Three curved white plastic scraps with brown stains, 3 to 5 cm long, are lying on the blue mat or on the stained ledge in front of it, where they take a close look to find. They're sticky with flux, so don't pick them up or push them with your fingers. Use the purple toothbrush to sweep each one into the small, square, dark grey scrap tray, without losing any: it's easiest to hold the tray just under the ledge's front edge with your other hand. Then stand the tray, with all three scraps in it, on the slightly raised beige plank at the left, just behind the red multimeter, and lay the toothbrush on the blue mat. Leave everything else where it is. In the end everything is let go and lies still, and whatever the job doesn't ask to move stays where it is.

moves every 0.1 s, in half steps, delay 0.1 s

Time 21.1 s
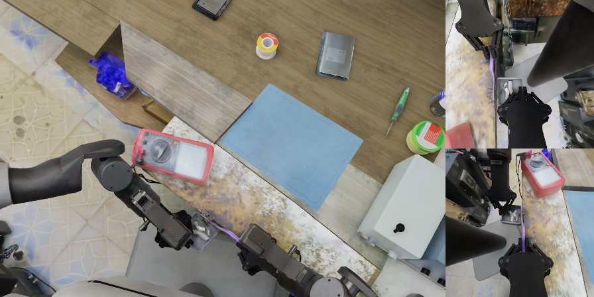C576 R507738261444572541559501580009e597656183 L481744258551570451430500428004e373668274

R503484505507502510492 L493486490
R504468509514504520492 L483472479
R534482537504512509492 L485442478
R556498564493522499492 L490424480
R567496590493526495492 L524430517498498501497
R569496595493528495492 L553446545498494501497
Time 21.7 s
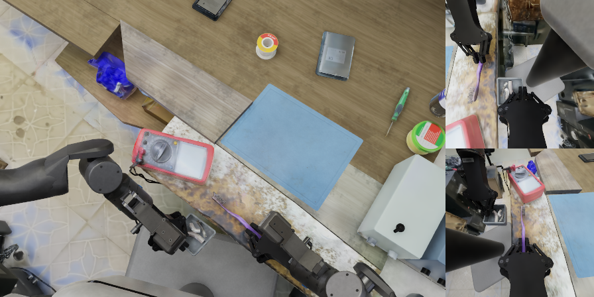C576 R514734270444567548568505573009e598653184 L479733257552571452432500427004e371664274

R572494601494530496492 L577460571499490498497
R574496600497530499492 L583468582499488498497
R571500599498528501492 L572474596500480500497
R571504594499528503492 L560478604500476500497
R559502583502526504492 L545484614498472501497e537518515
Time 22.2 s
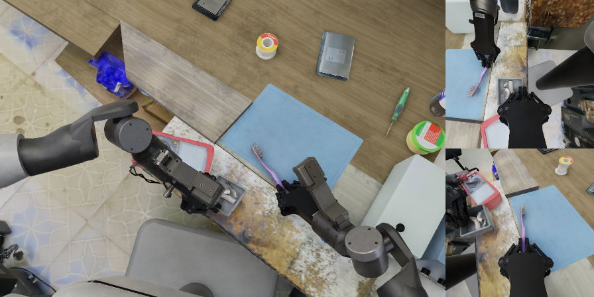C576 R531734293458570557584507553009e596664187 L498724278558570460443501418004e382668283

R551502566501522502492e479544517 L534486619498468501497e532518511
R527514536498510501492 L507496619498468501497
R512524514 L487502618497470499497
R501522502 L461510615498474501497
R500514500 L443516611498476501497
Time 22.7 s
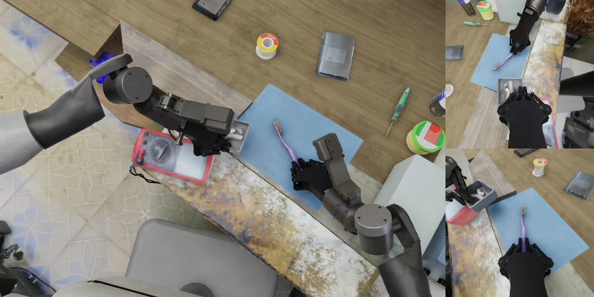C576 R540737304464570562590508543009e592672191 L501722310567570477467501406004e387669285

R498502501501500502514 L441522594498480501497
R500500500500500500514 L447526578498484501497
R499480498500500500510 L468534540498490501497
R500460500 L485542514
R504430496 L496534493
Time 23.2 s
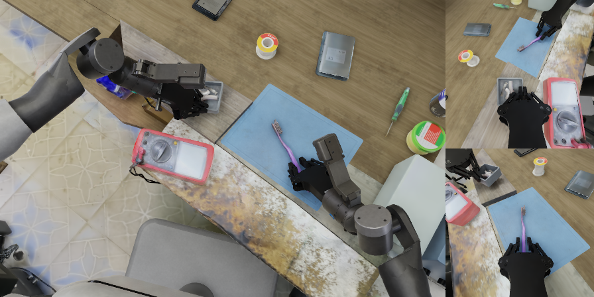C576 R539736304464570562590509543021e593670190 L490728331570571489482501402004e386668285

R507416488 L499522489
R515418468 L501510488
R522428449 L499508489
R520448450 L499506489
R515464459 L499506489
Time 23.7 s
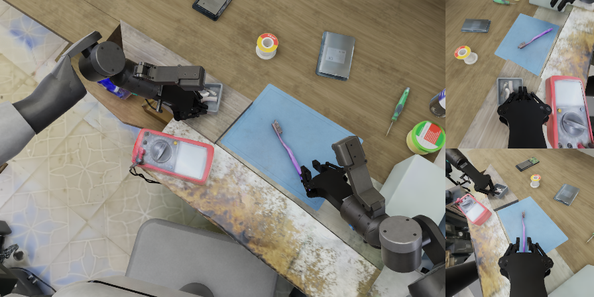C576 R543718298463569562590509542021e599653186 L490731331570571489483501402004e386670285

R507486474 L500504487
R505506484496498496500 L500504487
R497504495 L500504491
L500502496
hold
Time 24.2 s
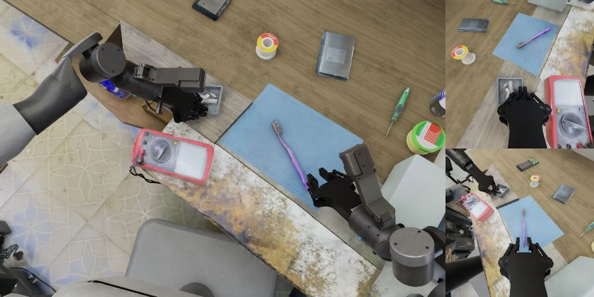C576 R545713293464570562590508543021e602626192 L490732330570571487482500402004e386670284

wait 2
L499500498500500500514
L500498496500500500508
L499486498500500500505
L500476500
L496452504
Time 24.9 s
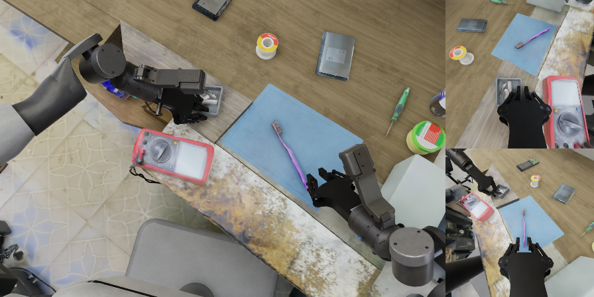C576 R544713293464570562590509543021e602626192 L490731329569571487481500402012e385669284

L489436505
L466434512
L447438515
L448452517
L462460514
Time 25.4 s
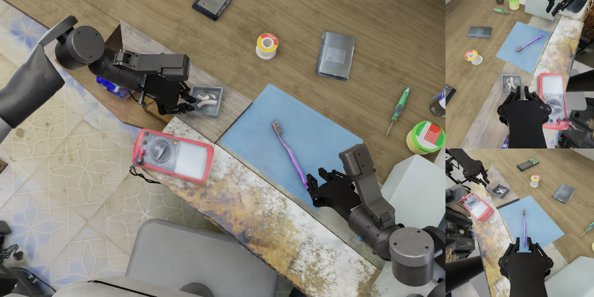C576 R544713293464570562590509543021e602626191 L482717330570571487481500402011e380664283

L481478507
L494490505
hold
hold
hold
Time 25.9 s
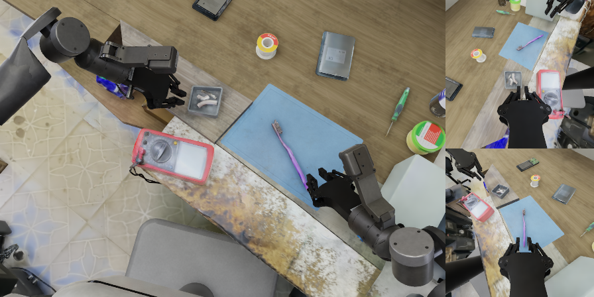C576 R544713293464570562590509543021e602626191 L479713332569571487482500402011e377661283

hold
hold
hold
hold
hold
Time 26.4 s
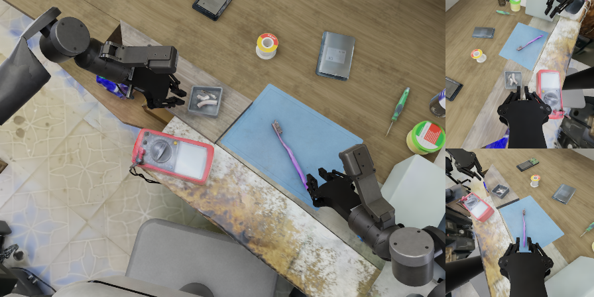C576 R544713293464570562590509543021e602626191 L479713332570571487482500402011e377661283

hold
hold
hold
hold
hold
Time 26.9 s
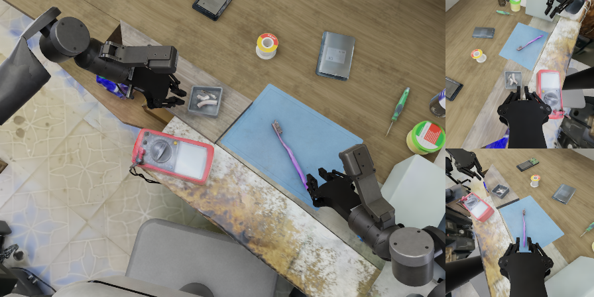C576 R544713293464570562590509543021e602626191 L479713332570571487482500402011e377661283

done
